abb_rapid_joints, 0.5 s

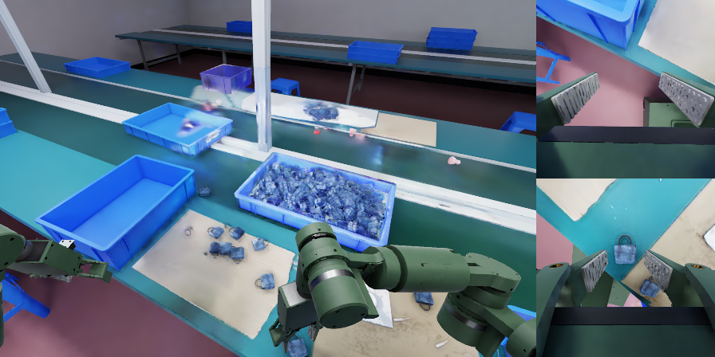R joints 161 -102 12 92 72 -105 -101, 342 -63 49, 0 0 -100, 34 -94 0, 57. L joints -110 -85 109 -140 -5 139 -24, 454 441 104, 33 2 -94, 1 -100 -1, 85. Torso joints 74. Base. Camera 109 2 679, 79 1 -61, 1 -100 0
T_ROB_R: MoveAbsJ [161.4,-101.9,11.6,91.6,71.6,-105.2,-100.7], vmax, fine, tool0;
T_ROB_R: g_MoveTo 57.5;
T_ROB_L: MoveAbsJ [-109.7,-85.4,109.4,-139.9,-5.4,138.8,-23.8], vmax, fine, tool0;
T_ROB_L: g_MoveTo 85.2;
Set_torso [74.0];
Set_base [0.0,0.0,0.0];

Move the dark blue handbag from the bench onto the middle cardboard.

T_ROB_R: MoveAbsJ [160.8,-101.6,10.5,92.5,70.9,-104.5,-100.8], vmax, fine, tool0;
T_ROB_R: g_MoveTo 58.9;
